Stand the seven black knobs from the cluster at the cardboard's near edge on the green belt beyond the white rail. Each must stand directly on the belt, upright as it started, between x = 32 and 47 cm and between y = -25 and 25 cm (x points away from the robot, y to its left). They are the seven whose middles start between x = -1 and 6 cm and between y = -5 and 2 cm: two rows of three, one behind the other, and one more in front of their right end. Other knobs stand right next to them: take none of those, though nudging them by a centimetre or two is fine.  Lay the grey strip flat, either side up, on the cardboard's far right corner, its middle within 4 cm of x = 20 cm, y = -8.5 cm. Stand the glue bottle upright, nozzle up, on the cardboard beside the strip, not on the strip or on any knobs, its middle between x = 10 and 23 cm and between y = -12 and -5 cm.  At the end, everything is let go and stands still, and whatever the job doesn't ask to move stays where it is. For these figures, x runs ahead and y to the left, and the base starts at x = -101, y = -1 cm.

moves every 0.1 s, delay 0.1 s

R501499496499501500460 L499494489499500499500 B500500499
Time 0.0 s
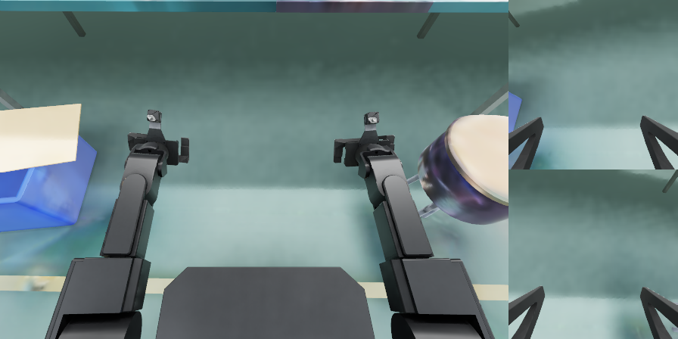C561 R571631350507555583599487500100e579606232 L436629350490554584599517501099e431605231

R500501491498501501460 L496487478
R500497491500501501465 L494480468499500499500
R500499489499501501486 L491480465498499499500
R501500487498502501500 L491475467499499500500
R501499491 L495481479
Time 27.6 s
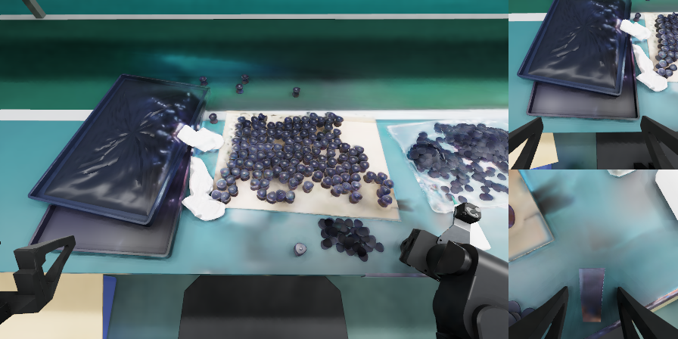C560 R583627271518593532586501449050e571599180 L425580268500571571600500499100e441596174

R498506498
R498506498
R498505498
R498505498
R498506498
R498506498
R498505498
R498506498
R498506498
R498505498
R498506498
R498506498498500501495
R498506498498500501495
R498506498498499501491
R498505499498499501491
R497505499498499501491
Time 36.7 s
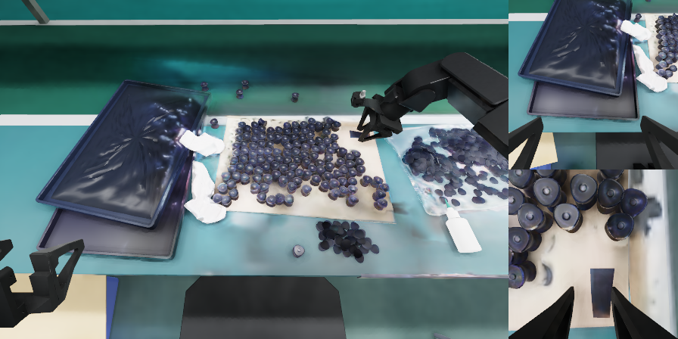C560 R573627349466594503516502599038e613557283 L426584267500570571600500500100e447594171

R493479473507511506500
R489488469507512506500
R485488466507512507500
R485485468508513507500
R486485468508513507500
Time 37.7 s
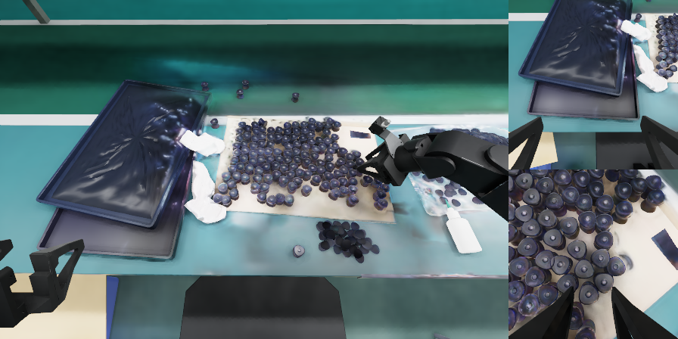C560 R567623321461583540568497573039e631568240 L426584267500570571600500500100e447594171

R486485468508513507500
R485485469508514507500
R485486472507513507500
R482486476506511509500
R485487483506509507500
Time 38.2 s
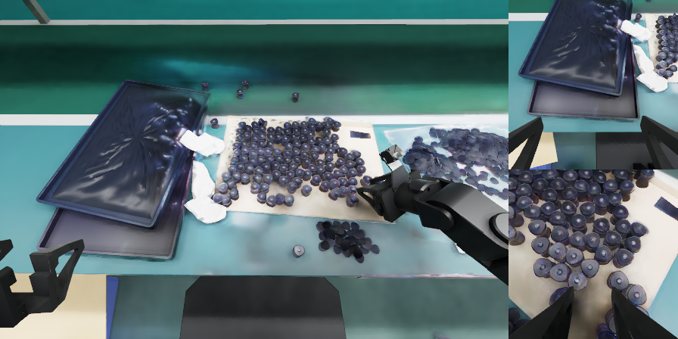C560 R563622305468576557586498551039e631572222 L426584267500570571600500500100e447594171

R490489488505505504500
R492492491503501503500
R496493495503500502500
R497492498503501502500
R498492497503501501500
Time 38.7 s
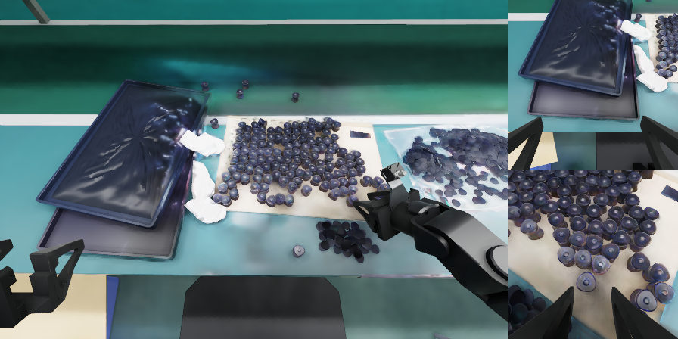C560 R561623298469573561589500546039e629575214 L426584267500570571600500500100e447594171

R497492497503500501500
R496492497503500502500
R497492499503501502500
R498491501
R497489504503500501500
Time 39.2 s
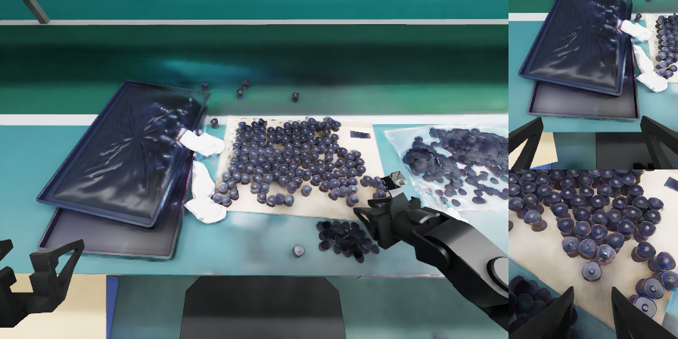C560 R561624295469573561589500545039e629574211 L426584267500570571600500500100e447594171

R497488506503500501500
R497489506503500501500
R497489506503500502500
R497489505503500502500
R498492504
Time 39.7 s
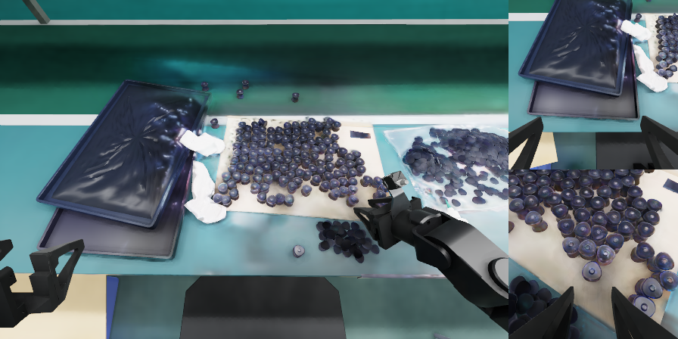C560 R561623295469572562589500545039e628574211 L426584267500570571600500500100e447594171

R498495502
R499497502
R500498501
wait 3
R498507502500500500489
R496514504500500499489
R496517503499500499494
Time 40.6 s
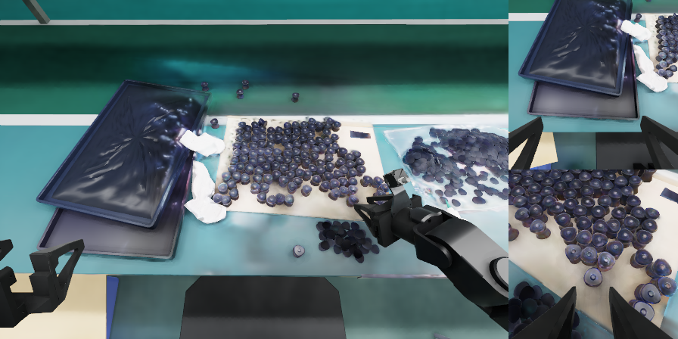C560 R559622296468570563589500545030e628575211 L426584267500570571600500500100e447594171

R499518502
R501517501
R501516501
R500512503
R499508505
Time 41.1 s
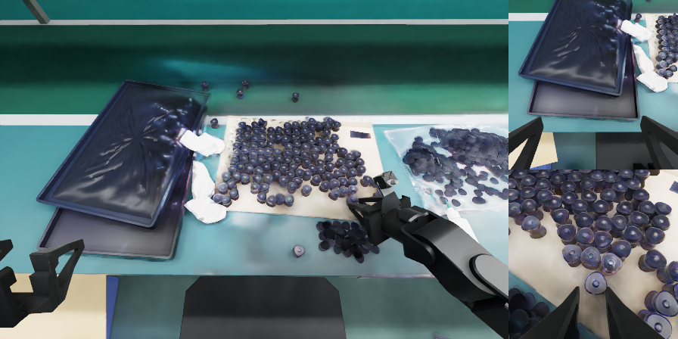C560 R558627298468570563589501545027e625578212 L426584267500570571600500500100e447594171

R498505507
R498505506
R499506504
R500506502
R501507500
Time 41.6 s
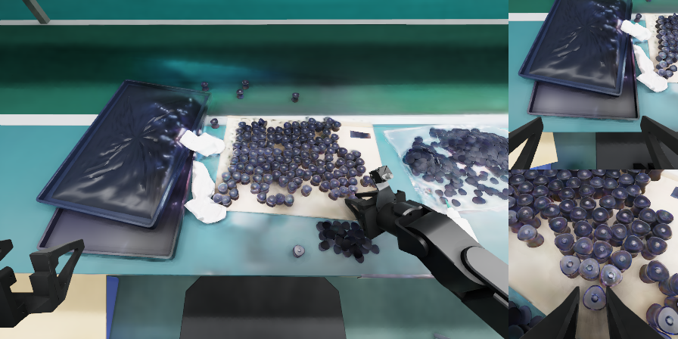C560 R557627301468570564589501545027e624580214 L426584267500570571600500500100e447594171

R501506498
R501506498
R501506498
R501506498
R501504499
hold
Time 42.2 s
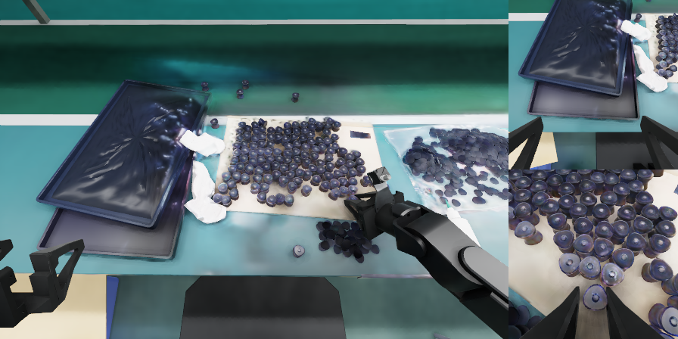C560 R557628301468571563589500545027e624581214 L426584267500570571600500500100e447594171

hold
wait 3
R501499501500500500495
R501499501500500500495
R501500501500501500490
R501499501500500500490
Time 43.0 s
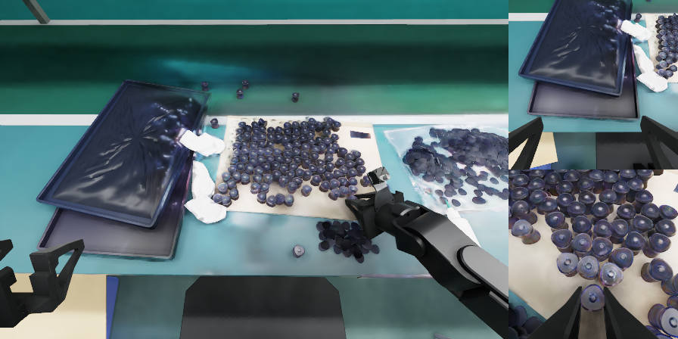C560 R557629301468571563589500545021e624581214 L426584267500570571600500500100e447594171

R500500500500500500490
R501500500500500500491
R502488498500500500495
R503478497500500500495
R501466498501500500495
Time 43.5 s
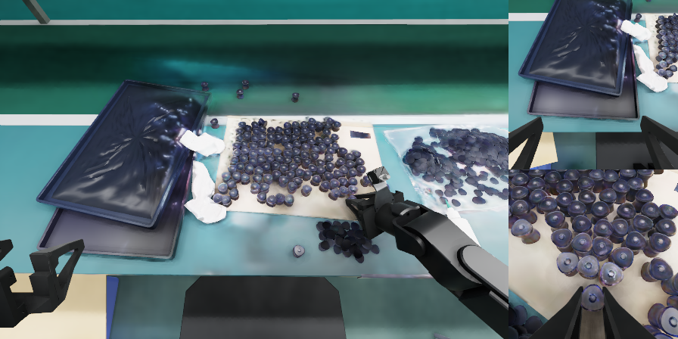C560 R557628301469572562589500545020e624581215 L426584267500570571600500500100e447594171

R501457503502500500505
R492467515
R485478528503500501500
R481485536504501501500
R477496531
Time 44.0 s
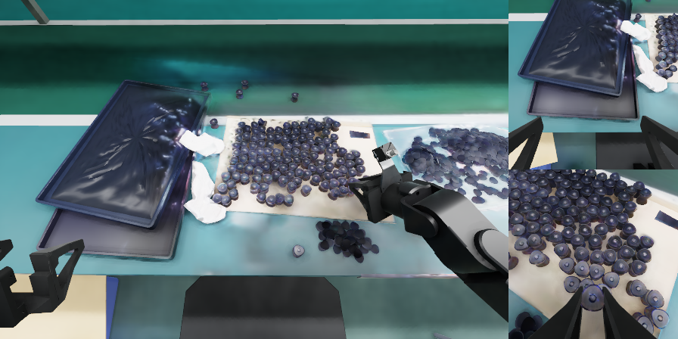C560 R554615307470571564590499544020e623582221 L426584267500570571600500500100e447594171

R480502530
R481502533500502500500
R488501521
R486501519
R487502524
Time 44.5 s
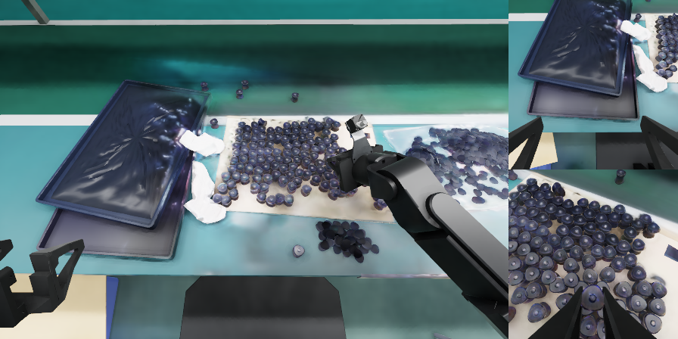C560 R545615321470570565591500542020e612591234 L426584267500570571600500500100e447594171

R480501534500501500500
R487499523
R488503519
R487504524499501500500
R479502532
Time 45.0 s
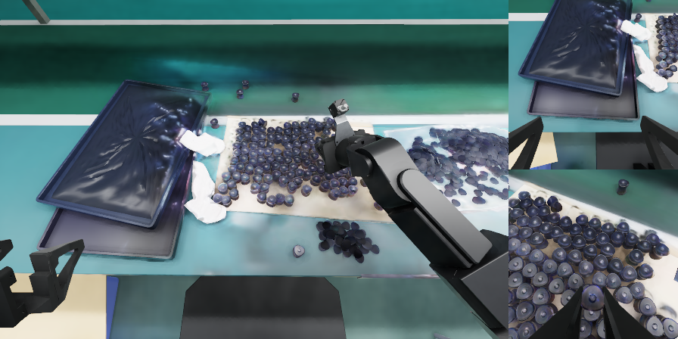C560 R539616332472571565591500540020e605594244 L426584267500570571600500500099e447594171

R486498522
R489502520500501499500
R487504524
R478504531499501500500
R487498522
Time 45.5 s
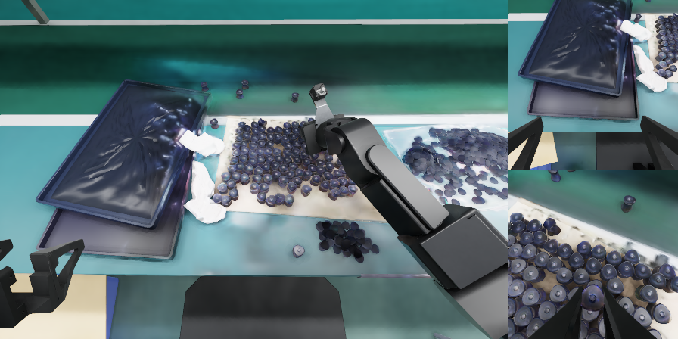C560 R531617345473571565592500539020e595595256 L426584267500570571600500500099e447594171

R489502520
R487504525500502499500
R480504532
R485499522
R490502521
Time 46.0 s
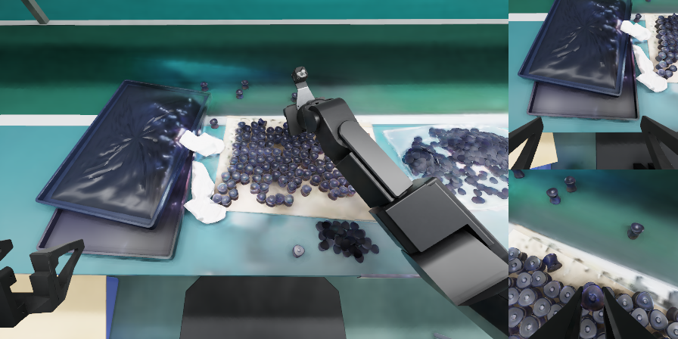C560 R523616358474570566593500537020e585594267 L426584267500570571600500500099e447594171

R488504525499501500500
R480505530
R486498522
R489502521499502500500
R487505525e477491518
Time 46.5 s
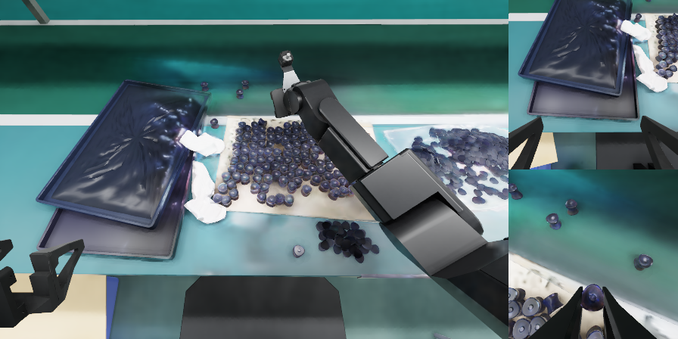C560 R517616370475570567593499536020e576590278 L426584267500570571600500500099e447594171

R480507529
R487499522
R495506521500503500500
R496514521500503500500
R490519518497502500500
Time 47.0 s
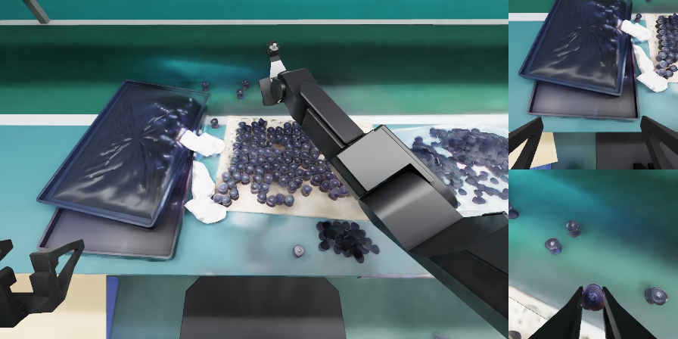C560 R510618381476570568594499535020e567585286 L426584267500570571600500500099e447594171

R491513516
R497505511
R502510504
R502513501
R501513500
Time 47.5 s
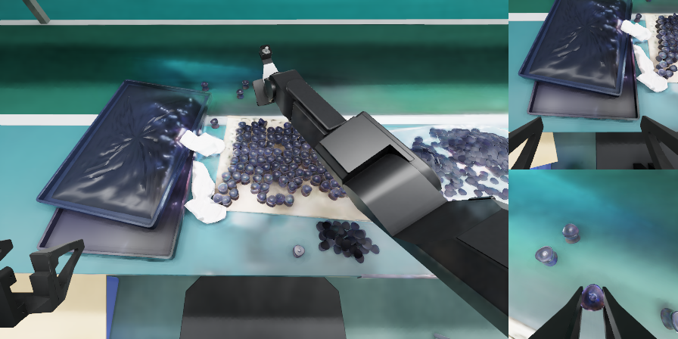C560 R507624387477571567594498534020e561581291 L426584267500570571600500500099e447594171

R499509500
R499507500
R499506501
R499506501e500495504
R499505501e500494505
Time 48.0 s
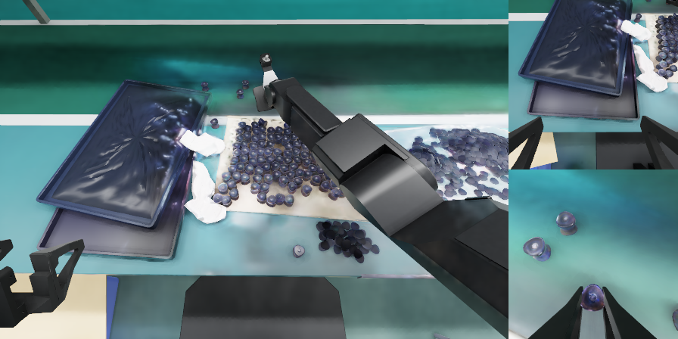C560 R507629387477571566594500534020e560581291 L426584267500570571600500500099e447594171

R501502502
R504501501
R504501501
R503501500
R503501500
R503501500
R503501500
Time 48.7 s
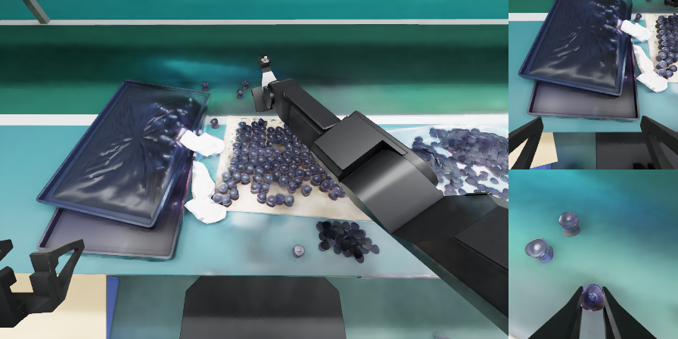C560 R506630387476571566594500534020e560580292 L426584267500570571600500500099e447594171

R503501500
R502500500
R502500500
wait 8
R502486497500500500521
R502473494501500500521
R506465487503502501514
R504470475503503501500
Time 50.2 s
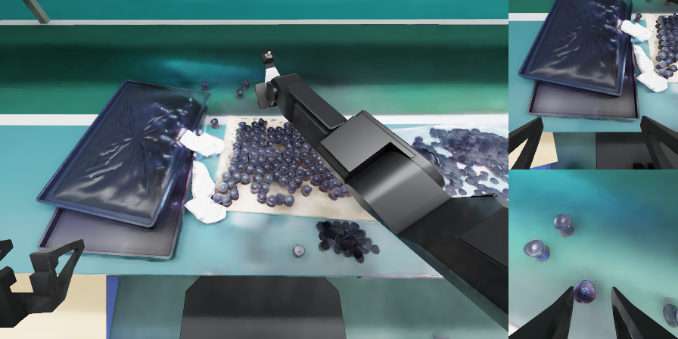C560 R509625386479573566595499531039e563581290 L426584267500570571600500500099e447594171

R502476471503503502500
R505483470503503502500
R508486469503504502500
R511491466503505501500
R511493465502505501500
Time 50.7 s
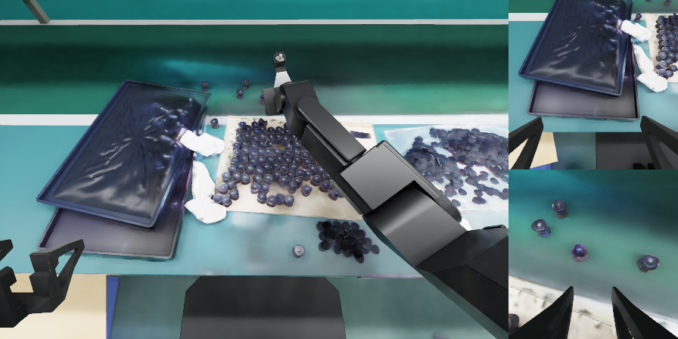C560 R516620372485572568598499522039e571590279 L426584267500570571600500500099e447594171

R510491465502505502500
R511489467503506502500
R512491465502505501500
R512493465502505501500
R513492466502506501500
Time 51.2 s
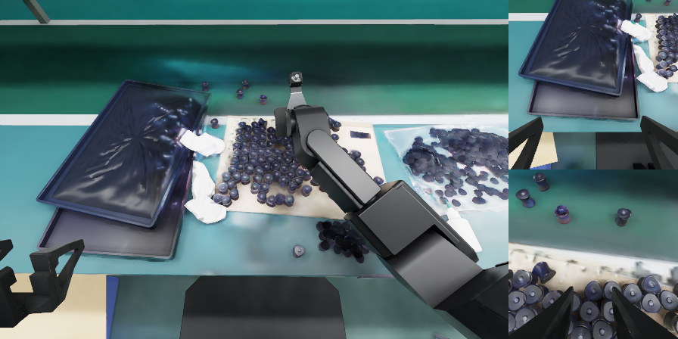C560 R524620355494572569599499510039e577598266 L426584267500570571600500500099e447594171

R512492465502506502500
R512492465502505502500
R513493465501505501500
R514493466502506501500
R513492466502506502500
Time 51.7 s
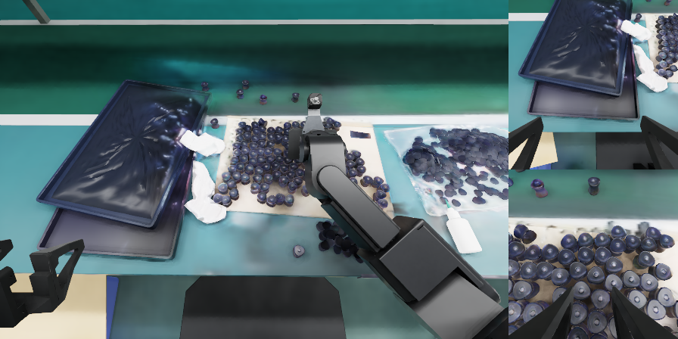C560 R533620338503571570600498498039e582603252 L426584267500570571600500500099e447594171

R513494464501505502500
R515493465501506501500e504506465
R515493466502506501500e503506464
R515494466501507503500
R517493467501507502500
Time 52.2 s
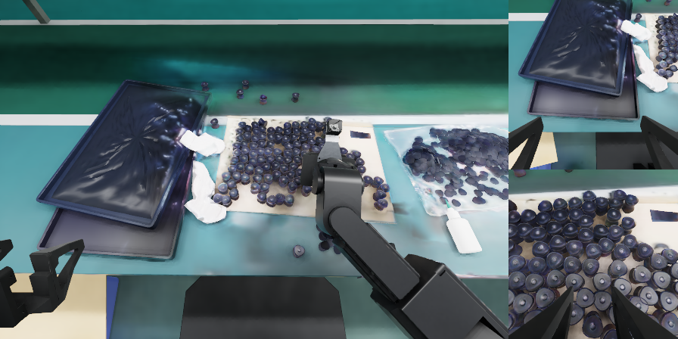C560 R539620321509572569599499488039e585605237 L426584267500570571600500500099e447594171

R517493471502507501500
R514494475502506501500
R511494480501505501500
R509493489502504501500
R506495491502502501500
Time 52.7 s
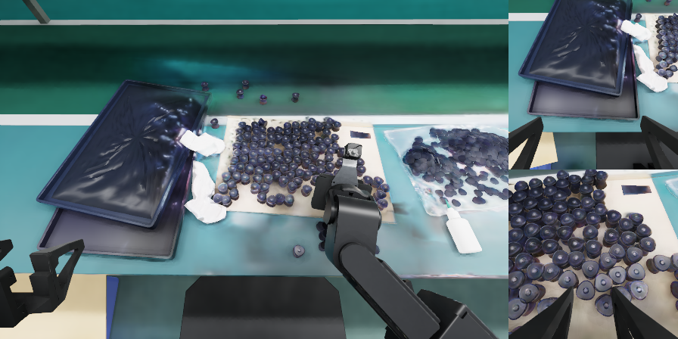C560 R545621308515572568598499479039e587606224 L426584267500570571600500500099e447594171

R505497491
R505499489
R503498491
R501498492
R502497493e497500489
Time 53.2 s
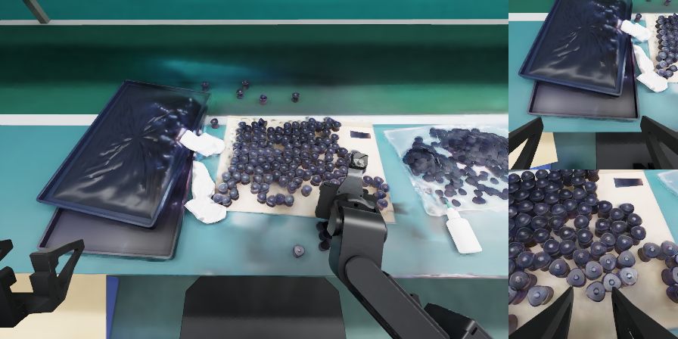C560 R547622304516571568598499478039e588605220 L426584267500570571600500500099e447594171

R501498492
R502498493
R501496498
R501494500
R502494500
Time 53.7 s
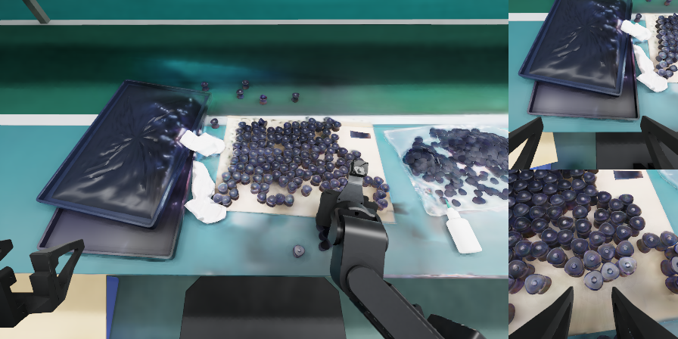C560 R547623301516571568598499479039e588605216 L426584267500570571600500500099e447594171

R501494500
R501494500
R501494501
R501495501
R500497500
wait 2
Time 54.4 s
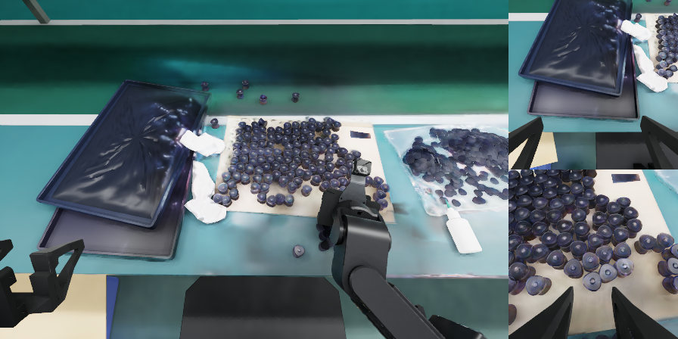C560 R548622301516571569598500478039e588605216 L426584267500570571600500500099e447594171

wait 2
R499507501500501500489
R498514502500502500489
R497516499498501501494
R498518499
R500515500
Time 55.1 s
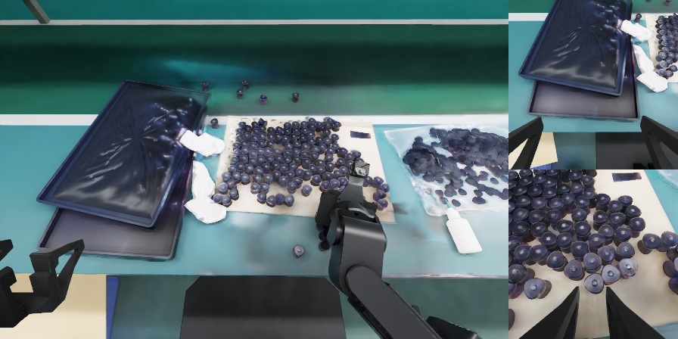C560 R547624302516570570597501477027e587605215 L426584267500570571600500500099e447594171

R501515500
R501511502
R502508505
R502505508
R502504508
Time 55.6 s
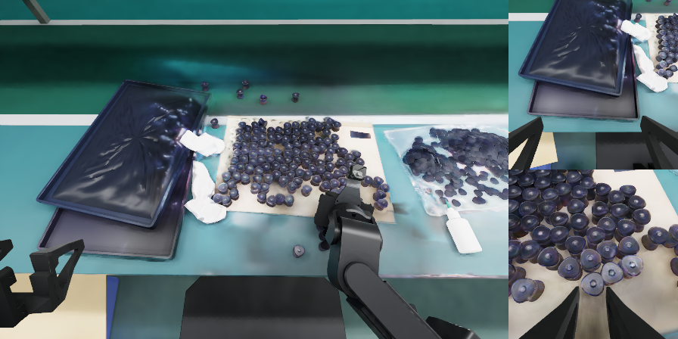C560 R548628302516571569597501476027e587605215 L426584267500570571600500500099e447594171

R501502509
R501502506
R500503503
R500503502
R500503502
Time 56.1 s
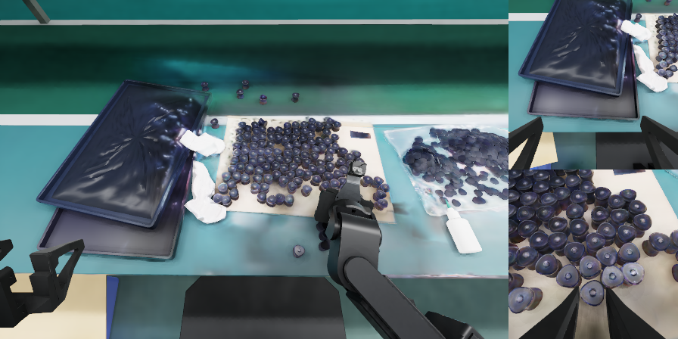C560 R548628304516570569597501476027e587605217 L426584267500570571600500500099e447594171

R500503502
R500501502
hold
hold
hold
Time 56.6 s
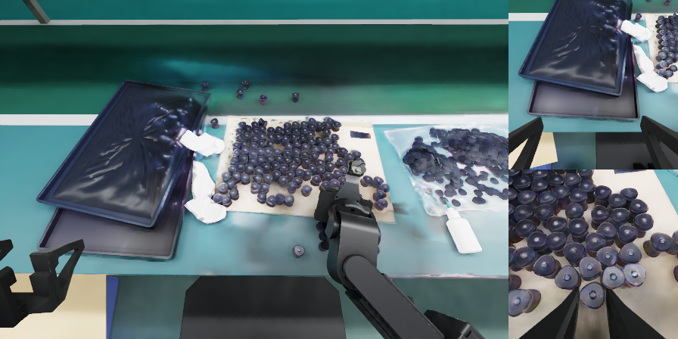C560 R548629305517571569597500476027e587606217 L426584267500570571600500500099e447594171

hold
R500500500500500500495
R500500500500500500495
R500500500500500500490
R500499500500500500490
R500499500500500500490
R500499501500500500495
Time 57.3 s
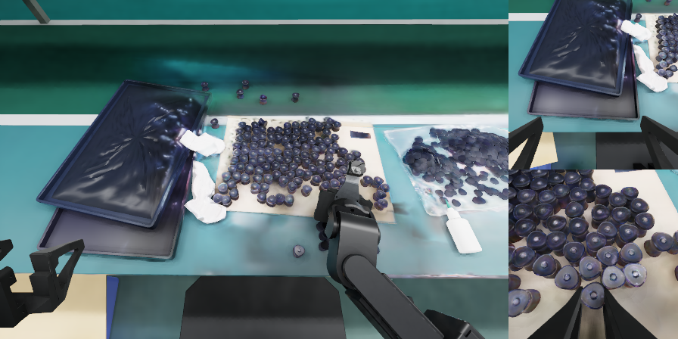C560 R548629305516571569597500476020e587606217 L426584267500570571600500500099e447594171

R500488498500500500495
R499477497500500500495
R497466499502500500505
R496459503503499501500
R490470518503496502500
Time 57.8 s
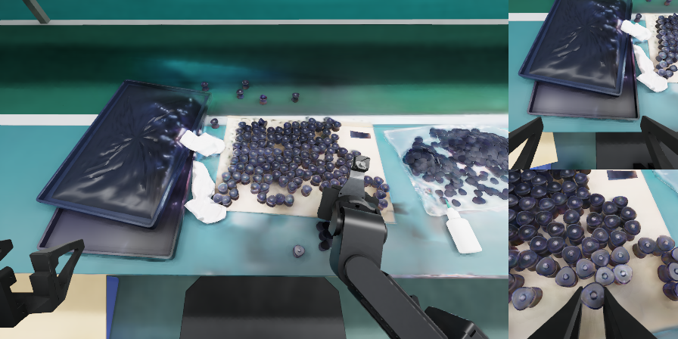C560 R549622304519572566597497475020e587606220 L426584267500570571600500500099e447594171

R486481530503493502500
R485489534501493501500
R487497533500494500500e492500527
R486503532500493500500e491500524
R488503533500495500500
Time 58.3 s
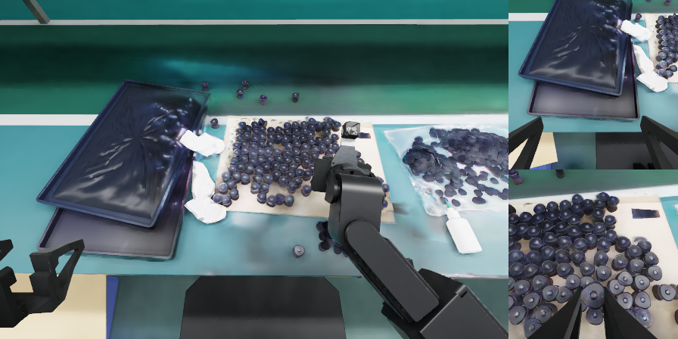C560 R542615318509571570599500487020e586605233 L426584267500570571600500500099e447594171

R490501536500495499500
R489501537500494499500
R489502536500494499500
R490503535500494499500
R489503535499494500500
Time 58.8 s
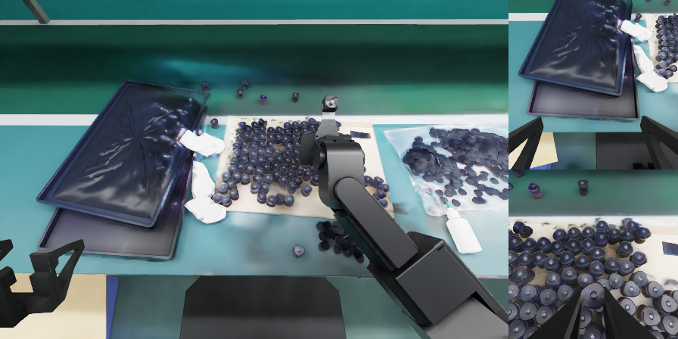C560 R536616336501570571600500499020e583603247 L426584267500570571600500500099e447594171

R489503535499494500500
R490502536500495499500
R490503535500495499500
R489504535499494500500
R490504535499494499500
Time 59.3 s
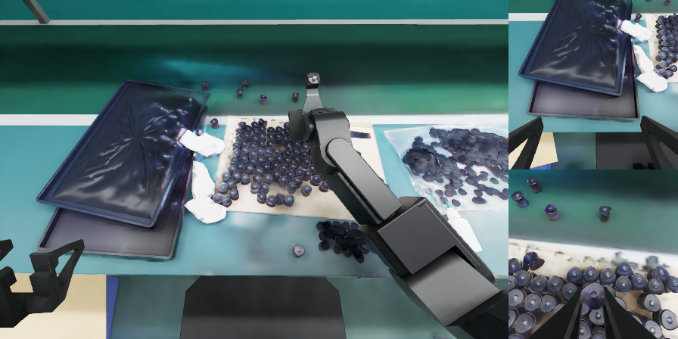C560 R529616353492570571599500512020e581599261 L426584267500570571600500500099e447594171

R491503536499495499500
R489504535499495499500
R489504535499494499500
R489505535499494500500
R491506535499495499500e485483526
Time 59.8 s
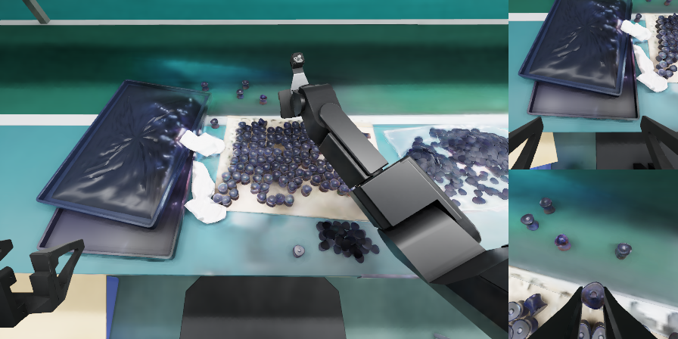C560 R523617371483570570597500524020e576592275 L426584267500570571600500500099e447594171

R491513531498495499500
R492517526498496500500
R497520520497497499500
R499518516498498498500
R498512508
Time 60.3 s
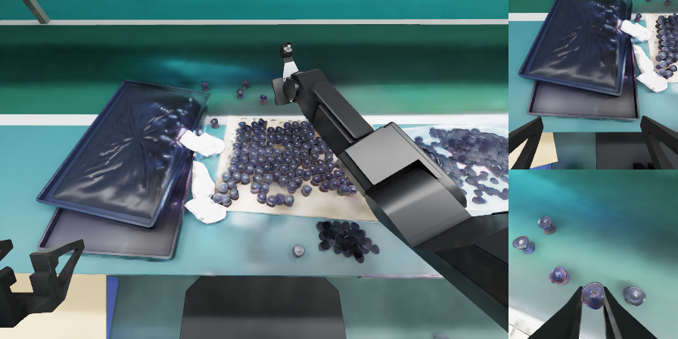C560 R519621385477570568595500532020e571585286 L426584267500570571600500500099e447594171

R497512502
R497513499
R497514498
R497511499
R496509499
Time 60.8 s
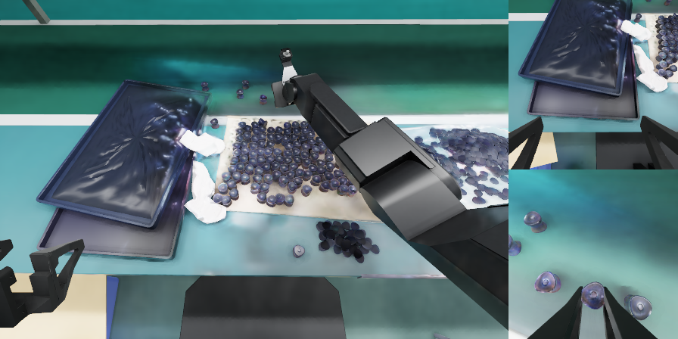C560 R519626388478570568595500532020e569583288 L426584267500570571600500500099e447594171

R496508499
R496508499
R496508499
R497505498
R497502498
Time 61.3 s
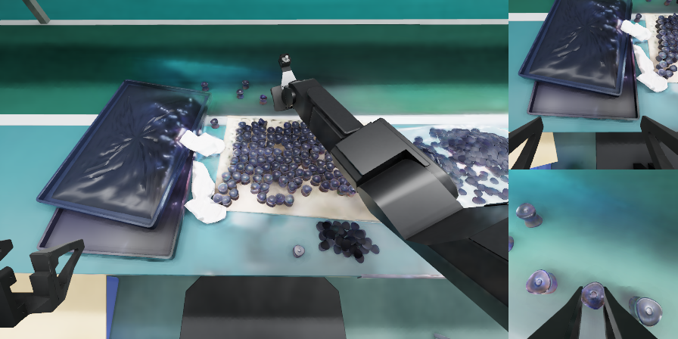C560 R519630388478570567595500532020e567583288 L426584267500570571600500500099e447594171

R497500499
R497500499
R497500499
R497500499
R497500499
R498500499
hold
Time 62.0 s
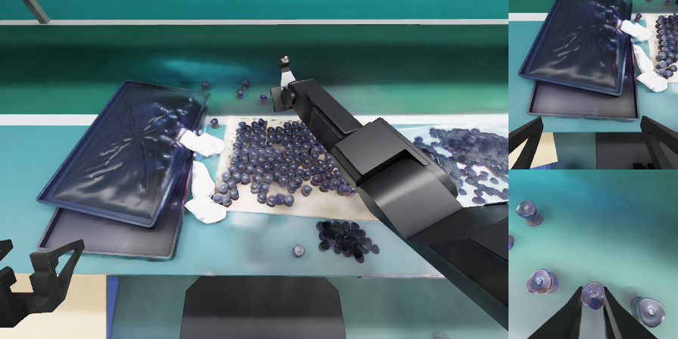C560 R519630388478571567595499532020e567583288 L426584267500570571600500500099e447594171

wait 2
R499486496500500500521
R499472493499500500521
R505465486503498501514
R518472478503497501500
R530485472
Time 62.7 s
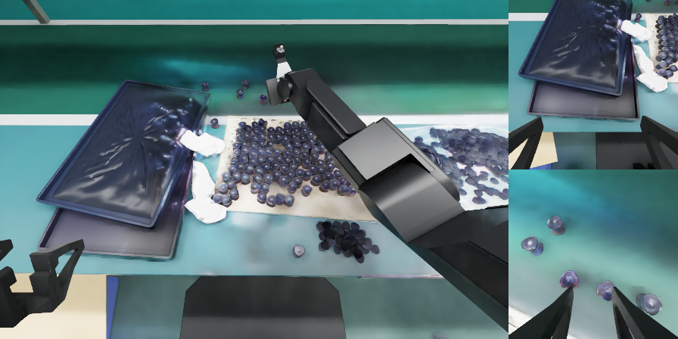C560 R516621383475571566594500535040e570584286 L426584267500570571600500500099e447594171

R531490472502499499500
R525489471503497500500
R528492469502497501500
R525495481
R525495481502500499500
